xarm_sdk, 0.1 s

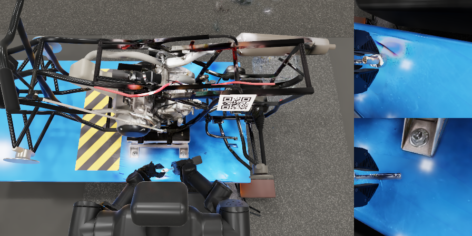R 296 -38 16, 9 26 -96, -94 -29 -17, 23. L 278 37 35, 13 -48 -87, 97 25 1, 27. Camera 70 -50 1626, 33 0 -94, 0 -100 0
right.set_servo_cartesian([295.9, -37.8, 16.4, -169.9, 12.7, -70.7])
right.set_gripper_position(183)
left.set_servo_cartesian([278.1, 36.8, 34.8, 179.7, 29.7, 104.5])
left.set_gripper_position(211)

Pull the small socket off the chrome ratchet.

right.set_servo_cartesian([295.3, -34.8, 16.3, -169.8, 13.2, -70.2])
right.set_gripper_position(0)
left.set_servo_cartesian([277.5, 34.3, 33.6, 180.3, 29.8, 105.5])
left.set_gripper_position(0)
